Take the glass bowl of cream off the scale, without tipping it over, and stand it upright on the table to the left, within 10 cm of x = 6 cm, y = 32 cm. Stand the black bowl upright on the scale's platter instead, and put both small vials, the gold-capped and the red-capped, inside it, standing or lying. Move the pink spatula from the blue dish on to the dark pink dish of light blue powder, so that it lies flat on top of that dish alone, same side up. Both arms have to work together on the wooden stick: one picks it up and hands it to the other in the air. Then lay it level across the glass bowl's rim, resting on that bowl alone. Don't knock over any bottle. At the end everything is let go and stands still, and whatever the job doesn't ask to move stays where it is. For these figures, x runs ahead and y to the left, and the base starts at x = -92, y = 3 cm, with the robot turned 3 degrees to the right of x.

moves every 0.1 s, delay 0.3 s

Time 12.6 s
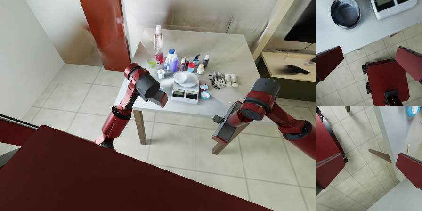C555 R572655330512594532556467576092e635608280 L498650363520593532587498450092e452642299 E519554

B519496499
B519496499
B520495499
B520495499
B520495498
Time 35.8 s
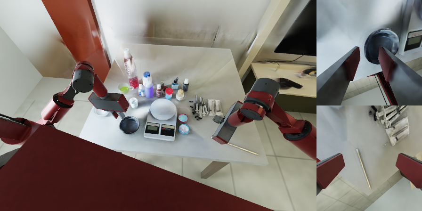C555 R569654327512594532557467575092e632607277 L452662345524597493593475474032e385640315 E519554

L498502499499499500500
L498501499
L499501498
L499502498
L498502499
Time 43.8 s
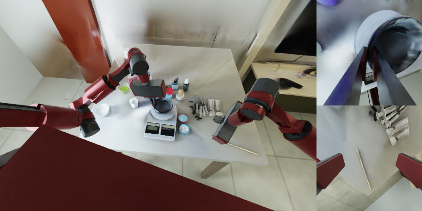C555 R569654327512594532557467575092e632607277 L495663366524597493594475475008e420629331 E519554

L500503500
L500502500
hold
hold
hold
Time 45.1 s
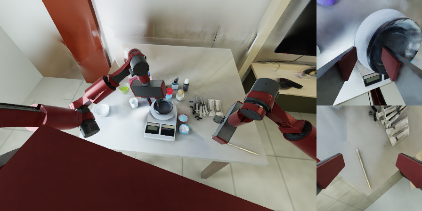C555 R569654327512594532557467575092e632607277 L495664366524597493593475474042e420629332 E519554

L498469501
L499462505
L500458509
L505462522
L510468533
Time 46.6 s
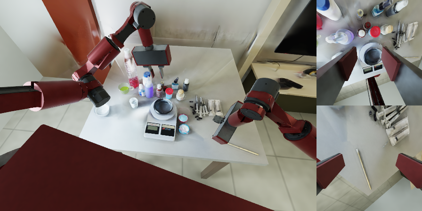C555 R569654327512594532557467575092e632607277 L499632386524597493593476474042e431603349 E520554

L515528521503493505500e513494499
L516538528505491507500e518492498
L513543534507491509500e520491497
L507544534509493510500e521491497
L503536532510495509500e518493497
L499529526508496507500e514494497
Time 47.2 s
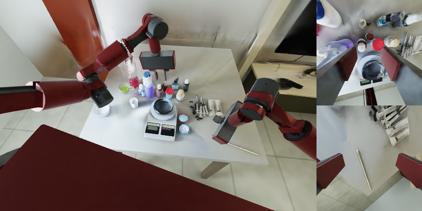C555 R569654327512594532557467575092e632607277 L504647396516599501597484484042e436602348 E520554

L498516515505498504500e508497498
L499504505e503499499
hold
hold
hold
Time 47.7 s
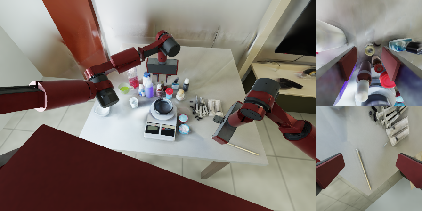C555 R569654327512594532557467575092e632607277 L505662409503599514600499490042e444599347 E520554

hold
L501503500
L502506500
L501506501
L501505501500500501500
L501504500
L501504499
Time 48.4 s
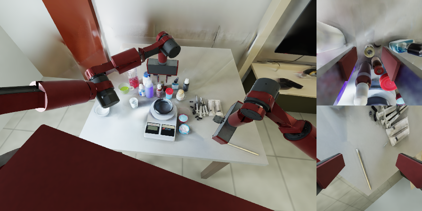C555 R569654327512594532557467575092e632607277 L505663410503599515600499491042e444599346 E520554

L500504500
L500503500
L500503500
L500503500
L500502500
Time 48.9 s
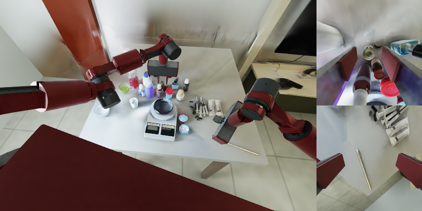C555 R569654327512594532557467575092e632607277 L505666410502599515600499491042e445599346 E520554

L500502500
hold
L500502500
L500502500
L500502500
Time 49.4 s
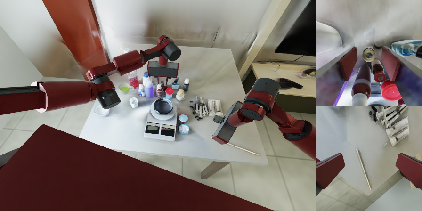C555 R569654327512594532557467575092e632607277 L505667410502599515600499491042e446599346 E520554

L500502500
L500502500
L500503500
L500503499
hold
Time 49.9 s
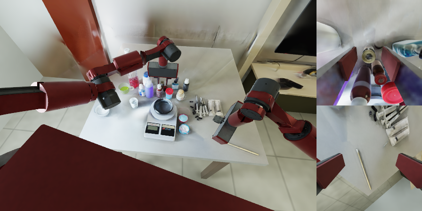C555 R569654327512594532557467575092e632607277 L505668410502599515600499491042e446599346 E520554

hold
hold
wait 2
L500500500500500500460
L500500500500500500460
L499500500500500500479
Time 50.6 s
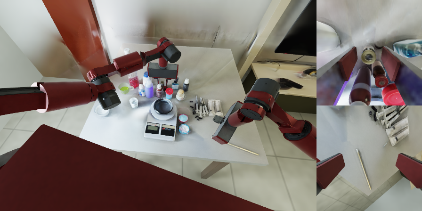C555 R569654327512594532557467575092e632607277 L505670410502599515600499491042e446600345 E520554

L500500500500500500479
L500500500500500500479
L500492500
L500485500
L500475500
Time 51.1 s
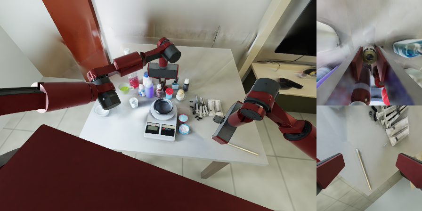C555 R569654327512594532557467575092e632607277 L505670410502599515600499491021e446599345 E520554

L500468501
L500461496
L501456491
L502465482
L502474474
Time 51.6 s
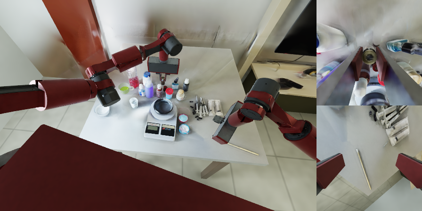C555 R569654327512594532557467575092e632607277 L506658409502599515599500490021e445597347 E520554

L502482476
L501488481
L500495490
L500499498
hold
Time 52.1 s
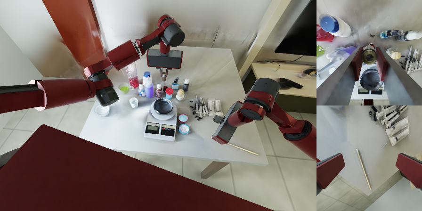C555 R569654327512594532557467575092e632607277 L507642399502599515600499490021e444597347 E520554

hold
L502502492e500504498
L505508473501499501490e498516493
L507516449e495528487
L506521432e493536482
L503522425e492537479
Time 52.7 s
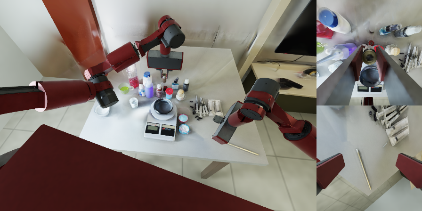C555 R569654327512594532557467575092e632607277 L507642394502599516600499491021e443601346 E520554

L500517433499502499490e493531481
L498511456e495520487
L498505483e497508494
L499501497
L500500500
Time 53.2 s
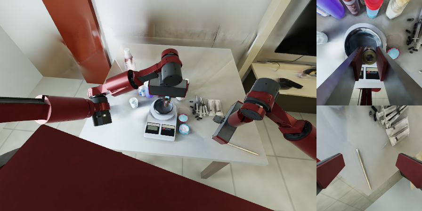C555 R569654327512594532557467575092e632607277 L509651362502599515600499491021e441616338 E520554

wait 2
L499501501
L499503501
L499504500
L499504500500500499490e503511488
L500504501e505512486
L500503500
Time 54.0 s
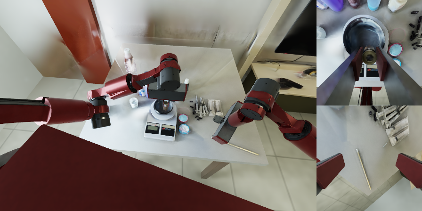C555 R569654327512594532557467575092e632607277 L508653358502599515600500490021e440618336 E520554

L500503500
hold
L500501500e504506492
L500502500e505507490
L501503499
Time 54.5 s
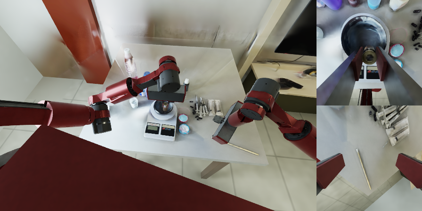C555 R569654327512594532557467575092e632607277 L508655358503599515600499490021e441622332 E520554

L500502499
L500502500
L500503500
L500502500e504505493
L500502500e505505492
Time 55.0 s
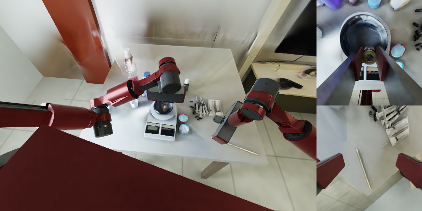C555 R569654327512594532557467575092e632607277 L508656358503599515600499490021e442624330 E520554

L501502499
L501502499
hold
hold
hold
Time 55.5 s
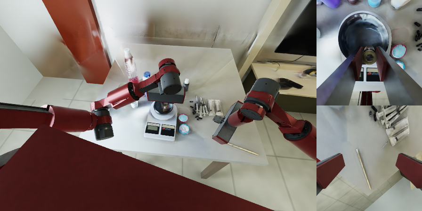C555 R569654327512594532557467575092e632607277 L508657359503599515600499490021e442625328 E520554

hold
L500499500500499500514
L500500500500500500507
hold
hold
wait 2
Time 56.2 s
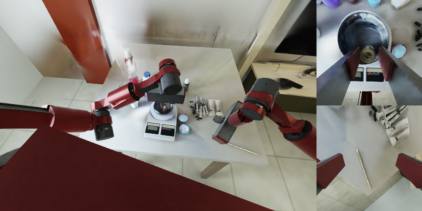C555 R569654327512594532557467575092e632607277 L508657358503599515600499490030e442625328 E520554

hold
L500493500
L500486500
L500482506
L501479512
L502483515
L502487516
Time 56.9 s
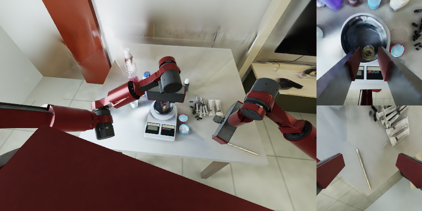C555 R569654327512594532557467575092e632607277 L508654359503599515600499490029e443624329 E520554

L501493509
L500498502
hold
hold
L501500503500498500500e501498501
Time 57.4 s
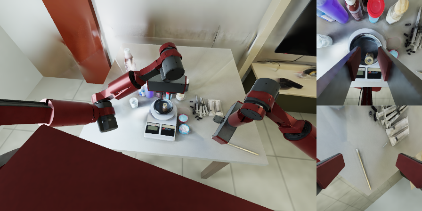C555 R569654327512594532557467575092e632607277 L508647365502599516600499491029e445618333 E520554

L504503511499494500500e503493503
L508506521500490500500e506488507
L510509529500486501500e508483509
L509511536500483501500e510478511
L506512540501481500500e509476512
L503512541501480500500e510474511
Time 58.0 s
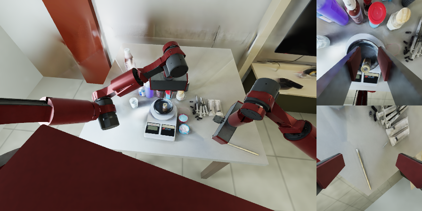C555 R569654327512594532557467575092e632607277 L510650371500599515600500502029e447615335 E520554

L500511539501481500500e511474510
L496510535501482501500e510475509
L495507530501484500500e508478507
L494506522501488500500e506484505
L497502513501493500500e503490503
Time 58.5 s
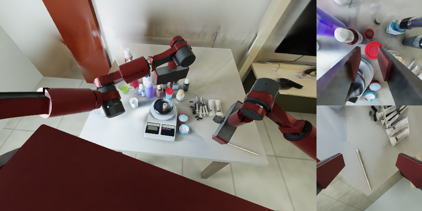C555 R569654327512594532557467575092e632607277 L512657392494599515593500538029e452603340 E520554

L499500505e501496501
hold
hold
hold
hold
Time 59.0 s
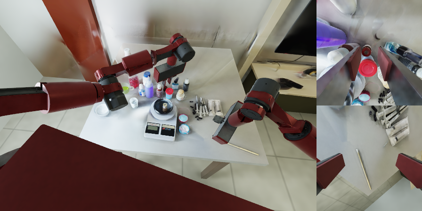C555 R569654327512594532557467575092e632607277 L510659400491598515586500551029e454596342 E520554

L499500499
L499501499
L499502500
L499503499
L499502499
L499502499
L499502499
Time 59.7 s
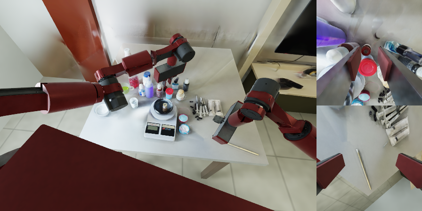C555 R569654327512594532557467575092e632607277 L510660400492599515586499551029e454597342 E520554

L499502498
L499502498
L498503499
L499502500
L500502500
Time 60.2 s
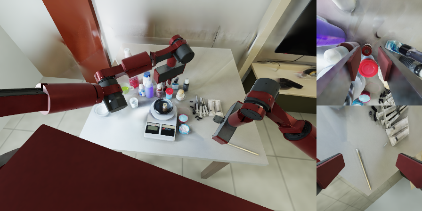C555 R569654327512594532557467575092e632607277 L510661399492599515586499551029e454598342 E520554

L500502499
L499502499
L499502500
L500502500
L500502499
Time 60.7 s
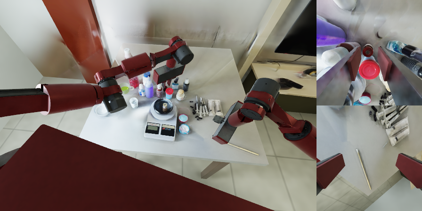C555 R569654327512594532557467575092e632607277 L509662399492599515586500552029e453599342 E520554

L500503499
L500503500
L500502500
L499502499
L499502499
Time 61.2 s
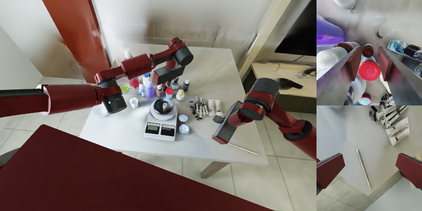C555 R569654327512594532557467575092e632607277 L509664399492599515586499552029e453599341 E520554

L500503500
hold
L500501499
L500502499
L500503500
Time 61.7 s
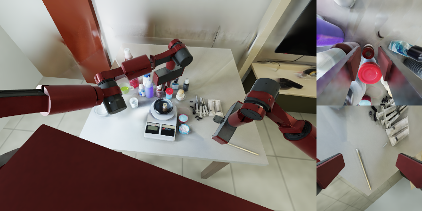C555 R569654327512594532557467575092e632607277 L509665399492599515586500552029e453600341 E520554

L499502500
L500502499
L500503500
L500502500
L500502499
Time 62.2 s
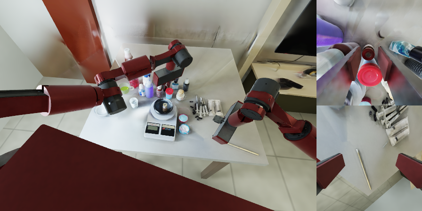C555 R569654327512594532557467575092e632607277 L509666399492599515586499552029e453600341 E520554

L500502499
hold
hold
hold
hold
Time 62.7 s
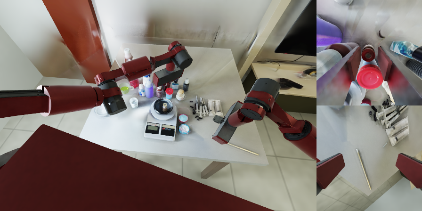C555 R569654327512594532557467575092e632607277 L509667399492599515586500552029e453601341 E520554

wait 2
L500499500499501499471
L500500500499501499471
L500500500500500500482
L499499500500500500482
L500500500500500500482
L500493501
L500485502
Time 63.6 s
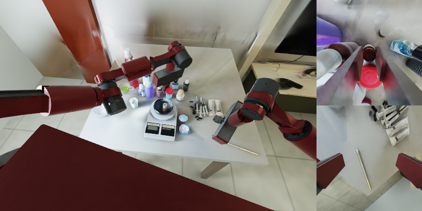C555 R569654327512594532557467575092e632607277 L509667399492599515586499551019e453601341 E520554

L500475503
L500468503
L499461500
L498456496
L496464485
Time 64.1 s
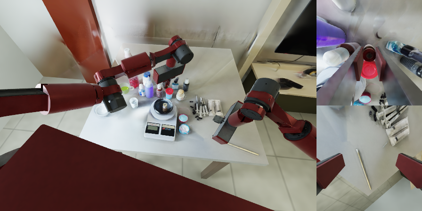C555 R569654327512594532557467575092e632607277 L509660400492599515586499551019e453598342 E520554

L493474475
L494483477
L495489482
L498494491
L500499498
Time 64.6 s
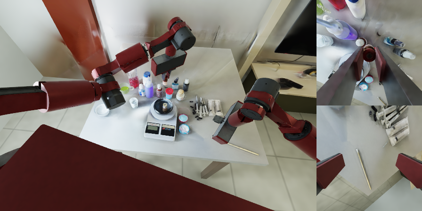C555 R569654327512594532557467575092e632607277 L507641393493599515586499551019e451597344 E520554

hold
hold
L499501496e496502501
L497506484501499499490e488509502
L494513468e479517502
L491519456e475519502
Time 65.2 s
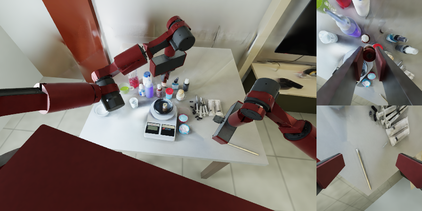C555 R569654327512594532557467575092e632607277 L506639389492599515586499551019e449600343 E520554

L488521454499501501490e476518501
L489516468e484512500
L495507487e494505500
L499502498
L500500500
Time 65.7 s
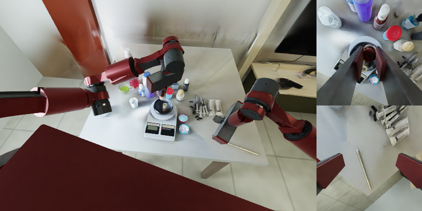C555 R569654327512594532557467575092e632607277 L503647370493599515585498552019e440607344 E520554

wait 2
L500502500
L500505500
L500505500
L500505500e506512489
L500504500e508514487
L500505499
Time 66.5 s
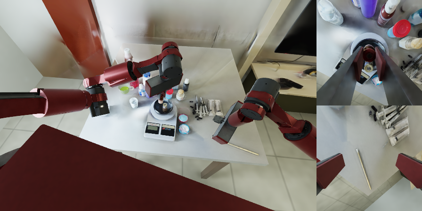C555 R569654327512594532557467575092e632607277 L502649368492599514586499552019e438609343 E520554

L500504499
L500502500
L500503500500501501490e505506493
L500503500e506508491
L501502499
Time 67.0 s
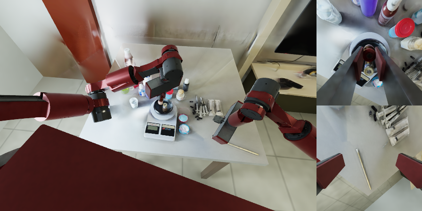C555 R569654327512594532557467575092e632607277 L502652368492599515586499552019e440613340 E520554

L500502500
hold
L500502500
L500502500e503506493
L500502500e504507492
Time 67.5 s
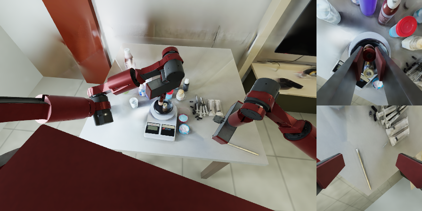C555 R569654327512594532557467575092e632607277 L502653368492599515586500551019e441615338 E520554

L501503499
L500502500
L500502500
hold
hold
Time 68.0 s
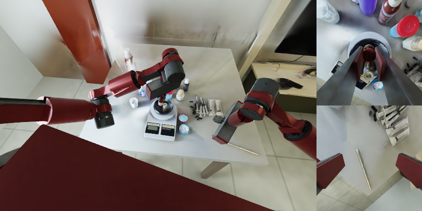C555 R569654327512594532557467575092e632607277 L502654368491599515586500551019e442617336 E520554

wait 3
L500500500500500500526
L500500500500500500526
L500500500500500500513
hold
hold
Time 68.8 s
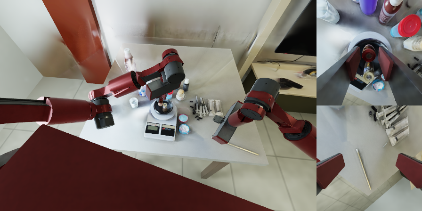C555 R569654327512594532557467575092e632607277 L502655368491599515586500551038e442617336 E520554

hold
L500491500
L500483500
L500483497501505499500
L501486494501509498500
L501490493502513498500
L501493492502516498500
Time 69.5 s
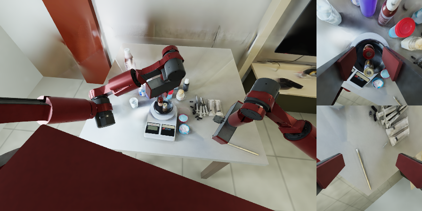C555 R569654327512594532557467575092e632607277 L502651368492599515587499550045e442616336 E520554

L500494493502517498500e494507497
L500494493503517499500e494508496
L501495492503516498500
L500495493502516498500
L500496493502516498500
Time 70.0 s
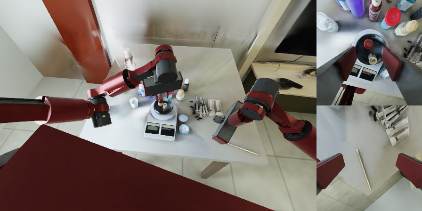C555 R569654327512594532557467575092e632607277 L503646364501598520597494523045e439617337 E520554

L501496493503517498500e492508496
L500496494503517498500e494509494
L500497493502516498500
L500496494502516498500
L500495494502516498500
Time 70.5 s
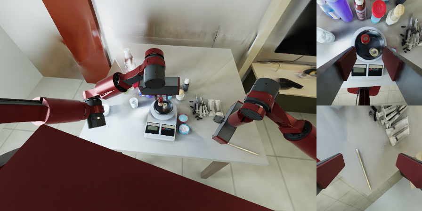C555 R569654327512594532557467575092e632607277 L503643360512597523599491490045e433620337 E520554

L500496494503516498500e493507496
L500496494503517498500e495508494
L501496494502517498500
L501496494502516498500
L500496494502516498500
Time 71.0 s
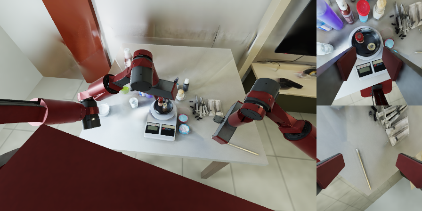C555 R569654327512594532557467575092e632607277 L504641356523595523590488459045e428622337 E520554

L500496494502516498500e494505497
L500495494503516498500e496507495
L501496493503517498500
L500496494502517498500
L500495494502516498500
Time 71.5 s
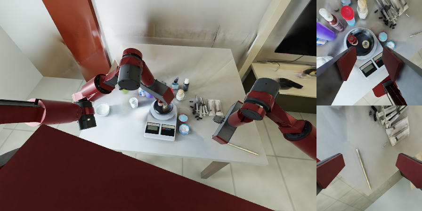C555 R569654327512594532557467575092e632607277 L505638353533593518572487431045e422623337 E520554

L500496494502516498500e494501499
L500496494503516498500e495502498
L501495493502516498500
L500495493502517498500
L500495493503516498500
